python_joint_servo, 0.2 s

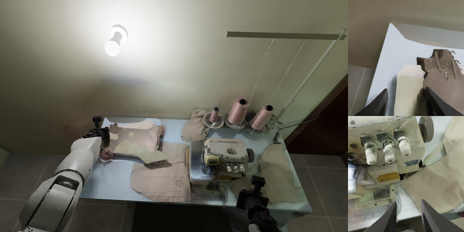R joints 37 -14 9 119 -29 -30 -32, 342 -243 216, 68 -16 -71, -24 -97 -1, 29. L joints 30 25 -26 -26 37 9 7, 718 487 79, 71 8 -70, 12 -99 0, 44. Torso joints -30. Base. Camera 162 62 982, 60 0 -80, 0 -100 0
right.servo_j([0.644, -0.250, 0.149, 2.071, -0.507, -0.515, -0.560])
right.gripper.move(0.029)
left.servo_j([0.530, 0.441, -0.458, -0.450, 0.648, 0.161, 0.116])
left.gripper.move(0.044)
torso.move(-0.030)
base.move(0.000, 0.000, 0.000)

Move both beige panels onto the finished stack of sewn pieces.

right.gripper.move(0.030)
left.servo_j([0.518, 0.444, -0.451, -0.482, 0.655, 0.177, 0.098])
left.gripper.move(0.045)
